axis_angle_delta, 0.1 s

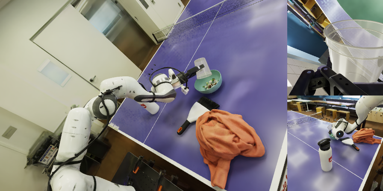R 866 -73 134, 76 -60 -26, 33 69 -65, 77. Camera 249 -692 718, 30 84 -45, 50 -54 -68

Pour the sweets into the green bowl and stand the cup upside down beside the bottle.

position: -0.2 0.2 0.4; rotation: 0.16 0.99 0.03 0.1; gripper: 3.6
